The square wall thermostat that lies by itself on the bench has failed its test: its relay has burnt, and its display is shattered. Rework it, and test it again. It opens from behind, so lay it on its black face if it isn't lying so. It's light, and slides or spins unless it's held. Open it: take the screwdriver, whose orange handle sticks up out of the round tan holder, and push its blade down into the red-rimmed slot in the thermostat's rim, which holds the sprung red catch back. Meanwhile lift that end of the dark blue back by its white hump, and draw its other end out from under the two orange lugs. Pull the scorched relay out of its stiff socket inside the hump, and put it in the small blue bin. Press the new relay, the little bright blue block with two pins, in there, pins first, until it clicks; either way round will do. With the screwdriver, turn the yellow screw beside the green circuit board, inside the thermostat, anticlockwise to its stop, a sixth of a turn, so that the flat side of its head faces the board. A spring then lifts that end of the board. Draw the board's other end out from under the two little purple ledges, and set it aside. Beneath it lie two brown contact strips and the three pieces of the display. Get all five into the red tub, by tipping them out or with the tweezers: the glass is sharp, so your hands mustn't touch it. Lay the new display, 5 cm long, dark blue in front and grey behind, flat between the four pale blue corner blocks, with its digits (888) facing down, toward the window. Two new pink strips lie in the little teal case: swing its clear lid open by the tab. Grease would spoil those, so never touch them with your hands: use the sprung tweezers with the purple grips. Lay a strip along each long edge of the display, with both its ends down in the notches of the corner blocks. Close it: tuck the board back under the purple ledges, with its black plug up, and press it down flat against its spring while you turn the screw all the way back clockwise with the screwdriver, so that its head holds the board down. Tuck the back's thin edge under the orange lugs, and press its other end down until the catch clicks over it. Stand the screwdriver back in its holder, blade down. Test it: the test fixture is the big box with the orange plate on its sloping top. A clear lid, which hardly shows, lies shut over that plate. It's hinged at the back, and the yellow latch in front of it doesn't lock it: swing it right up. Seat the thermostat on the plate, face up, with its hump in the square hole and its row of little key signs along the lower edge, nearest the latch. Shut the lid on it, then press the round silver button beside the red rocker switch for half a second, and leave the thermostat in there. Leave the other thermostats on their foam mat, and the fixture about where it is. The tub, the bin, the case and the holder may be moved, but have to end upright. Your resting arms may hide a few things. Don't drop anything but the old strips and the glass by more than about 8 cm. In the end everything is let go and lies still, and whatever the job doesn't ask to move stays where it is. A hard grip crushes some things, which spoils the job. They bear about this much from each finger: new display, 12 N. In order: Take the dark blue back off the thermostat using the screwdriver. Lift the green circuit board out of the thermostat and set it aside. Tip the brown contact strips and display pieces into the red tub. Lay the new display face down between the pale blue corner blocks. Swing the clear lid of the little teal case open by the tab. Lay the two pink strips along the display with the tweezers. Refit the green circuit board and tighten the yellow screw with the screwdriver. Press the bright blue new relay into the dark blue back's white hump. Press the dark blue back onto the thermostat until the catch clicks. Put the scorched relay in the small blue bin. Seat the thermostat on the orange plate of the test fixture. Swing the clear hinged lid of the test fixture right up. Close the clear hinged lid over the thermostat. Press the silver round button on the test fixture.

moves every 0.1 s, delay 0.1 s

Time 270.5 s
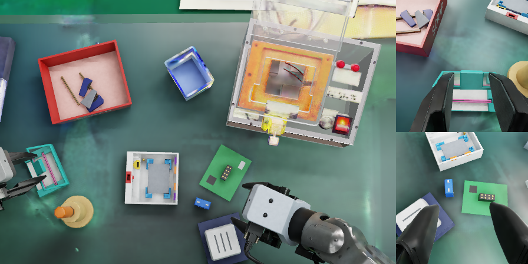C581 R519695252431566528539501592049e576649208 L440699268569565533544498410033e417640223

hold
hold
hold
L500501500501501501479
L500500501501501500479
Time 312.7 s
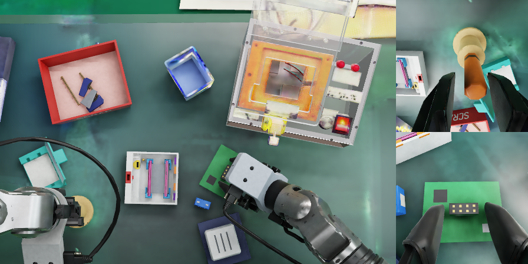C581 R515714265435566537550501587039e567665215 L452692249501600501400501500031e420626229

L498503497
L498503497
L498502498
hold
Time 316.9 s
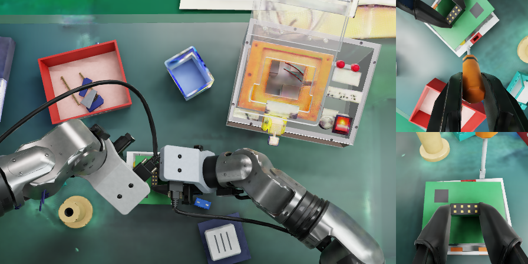C581 R485705261416553493500513599026e553668235 L472686268513599501428510431017e430625244

hold
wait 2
R500505501501500501490
R500509501501499502490
R500509501 L499505500
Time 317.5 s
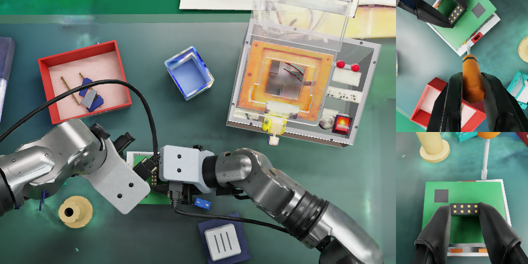C581 R484705262415552493500513599026e553668235 L472686268513599501429510431017e430625244

R502507499 L498509499498500500490
R502505500 L496511498497500501490
R501505503 L495511496497500502490
R502507502505501499490 L496508497
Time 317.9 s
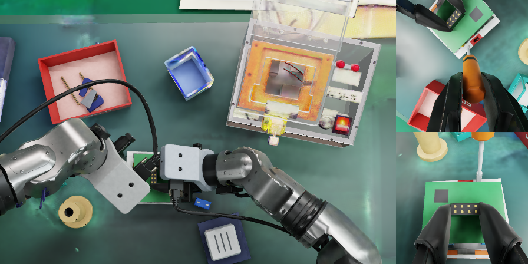C581 R484707263414551493499512599026e553669234 L472688267513599499429509430017e430625245

R501508501510502500490 L498506497
R502507499509502500490 L498505498
R501504499505500500490 L498504498
R502502499 L498504498
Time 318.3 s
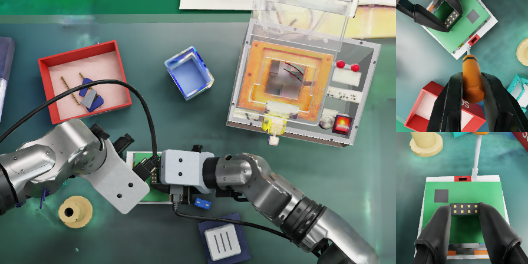C581 R484709263414551498501505600026e553669233 L471688267513599499429508430017e430626245

R502502500 L498504498
R502502500 L498505499
R502502500 L498504499
R502502500 L498504498
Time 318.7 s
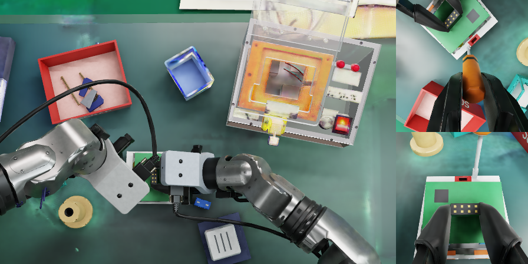C581 R484709263414551498500504600026e553669233 L471688267513599499429508430017e430626245

R501502500 L498505498
R501502500 L498505498
L498504498
L498504498
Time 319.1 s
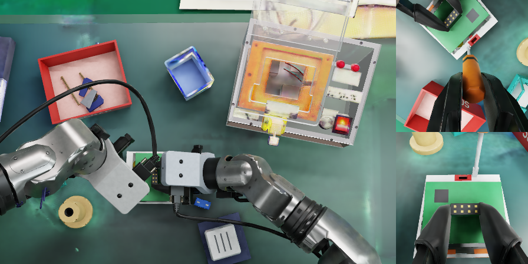C581 R485709263414552498500504600026e553669233 L471688267513599499429508430017e431626245

L498505498
L498505498
R500503499502501498490 L498505498
R501505498504501496490 L498504498
R502505499503501495490 L498504498
R503503499501500496490 L498504498
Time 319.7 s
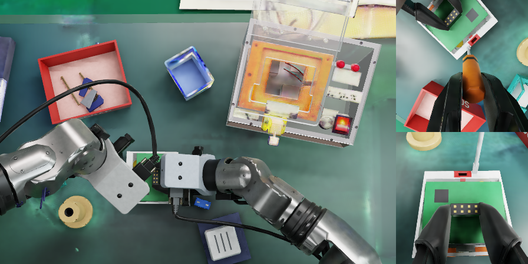C581 R485710263416554501502501600026e553670232 L471688267513599499429508430017e431626245

R504503499500500497490 L498504499
R504502500500500497490 L498504499
R505502500500500497490 L498505498
R506503499500500496490 L498505498
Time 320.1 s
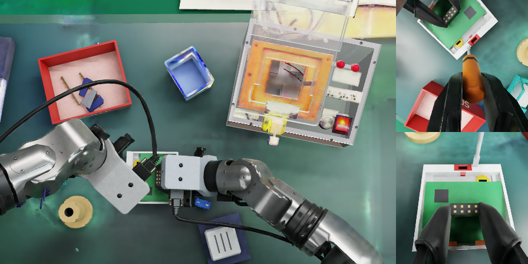C581 R486711263418557502502501600026e554669232 L471688267513599499429508430017e431626245

R505505499500500492490 L498504498
R505508499499501487490 L498504498
R506510498498501487490 L497504498
R507511497497502489490 L497504498
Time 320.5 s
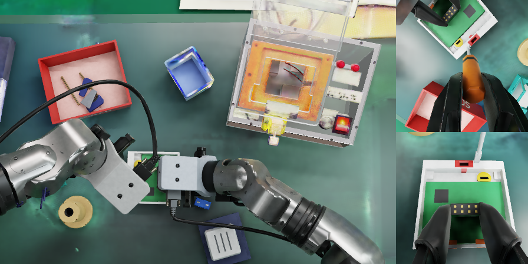C581 R487711263422563501502500600026e554668234 L472689267514599499429509430017e431626245

R508513496497502490490 L497504498
R509515496496502489490 L497504498
R509514496496501491490 L497504498
R509514496497502493490 L497504498
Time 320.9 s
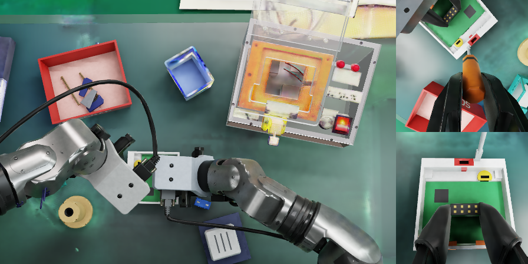C581 R487712263426567501502500600026e553668235 L472689267513599499429509431017e431626245

R509513496497502494490 L497504498
R509512497497502494490 L497504498
R509513497497502494490 L497504498
R509512497497502494490 L497504498
R509512497497502494490 L497504498
R509512497497502494490 L497504498
R509512497497502494490 L498502499
R509512497497502494490 L499499500500500500490
R509512497497502494490 L500496501501500499490
R509512497497502494490 L501494502
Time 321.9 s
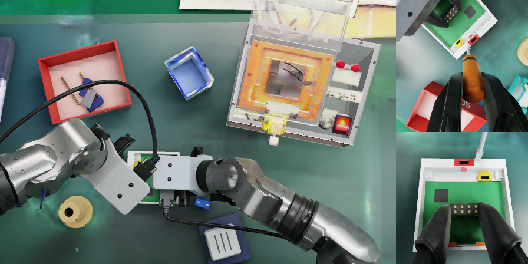C581 R487712263426568501502500600026e552668235 L471688267513599499429509430017e431626245

R509512497497502494490 L509495503501500500490
R509512497497502494490 L517496502501501503490
R509512497497502495490 L514501502
R509512497497502495490 L506504502
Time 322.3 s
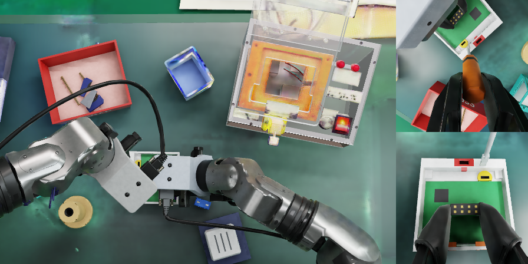C581 R487712263426568501502500600026e552668236 L475688268512599500428509431017e432625247

R509512497497502495490 L501505504
R509512496497502495490 L501506504
R509512496497502495490 L500504503
R509513496497502494490 L499502501
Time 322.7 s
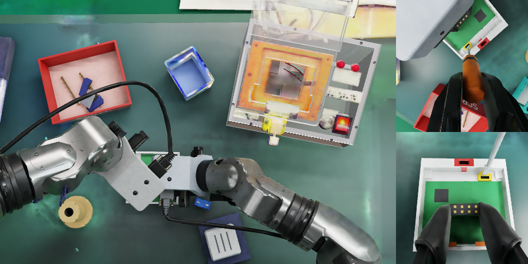C581 R487712263426568501502500600026e552668236 L476689269511599500428508431017e434626248

R510513496497502494490
R510513497497502494490
R509512497497502494490
R509512497497502494490
R509512497497502495490
R509512497497502495490
R509512497497502495490
R509512496497502494490 L501502502
R509512496497502494490 L501503503
